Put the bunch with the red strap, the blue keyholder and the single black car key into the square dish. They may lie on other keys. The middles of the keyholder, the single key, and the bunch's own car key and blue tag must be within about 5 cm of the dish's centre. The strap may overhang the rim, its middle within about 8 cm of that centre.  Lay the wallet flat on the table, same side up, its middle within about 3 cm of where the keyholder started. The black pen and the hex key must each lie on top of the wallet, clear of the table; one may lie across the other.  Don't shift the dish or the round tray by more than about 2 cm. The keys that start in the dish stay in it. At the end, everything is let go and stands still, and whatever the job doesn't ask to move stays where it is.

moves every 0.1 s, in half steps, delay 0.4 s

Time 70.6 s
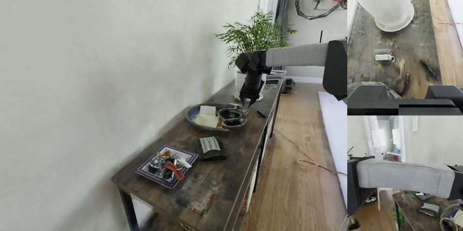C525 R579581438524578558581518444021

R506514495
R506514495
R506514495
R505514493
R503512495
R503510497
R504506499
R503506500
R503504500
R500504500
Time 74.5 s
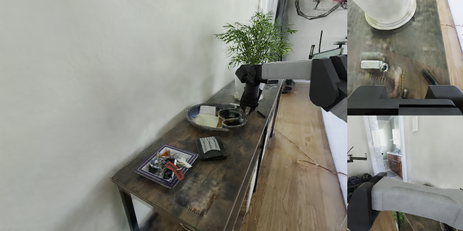C525 R584595446525578557583513445021

R499504511
R499504511
R499504511
R499504511
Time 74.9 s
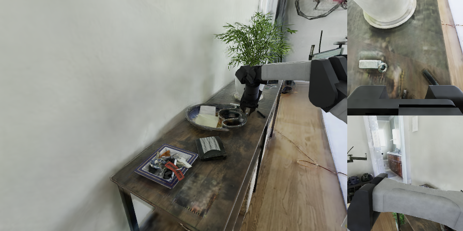C525 R584596446526579556583512445021

R499504511
R499504511501498504479
R501504510501498504479
R502502506500500503492
R502504496497500500494
R499502493496500498494
R499504493496500498495
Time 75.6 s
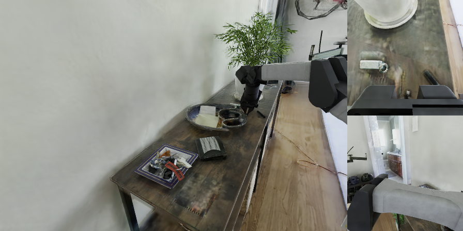C525 R584596448524578557583514446007

R499502490
R501504489
R501504489
R501504489
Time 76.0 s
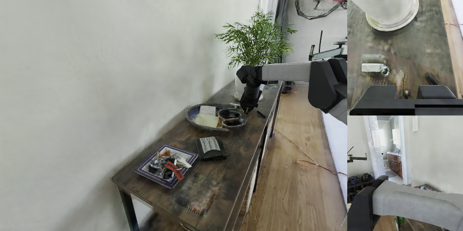C525 R584596449523578558583516446006

R501504489
R501502489
R501502492
R501502492
R502502493
hold
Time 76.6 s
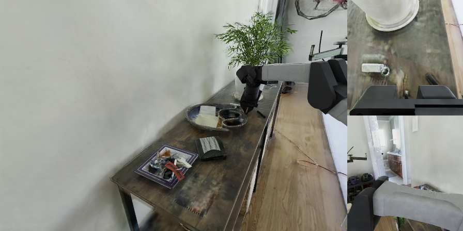C525 R584596449523578558583516446006

hold
hold
hold
hold
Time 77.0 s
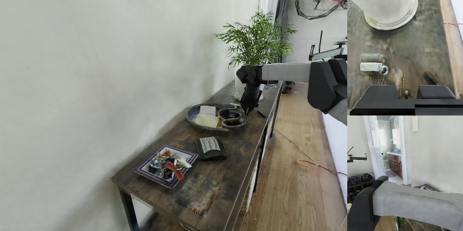C525 R584596448523579557583515446005

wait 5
R518476503504500502495
R559420511515500506495
R596366511525498508495
R606344520532498510495
R573346549540500510495
R523362564544496512495
R481396558539492509495
R465422545531490508495
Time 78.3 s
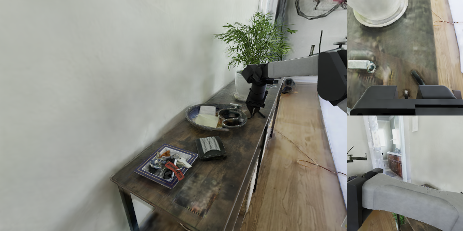C525 R593595442525582552583510445005

R470426541528492508495
R475426542528494508495
R482426541528496508495
R487430537526498506495
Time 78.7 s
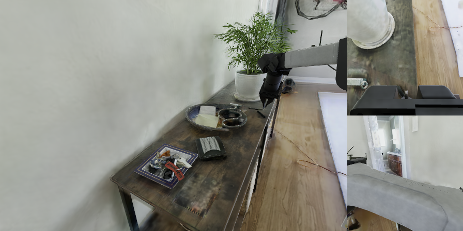C525 R603586444525579556581515443005

R492442528521498506495
R494462518513500502495
R496488508
R500512497
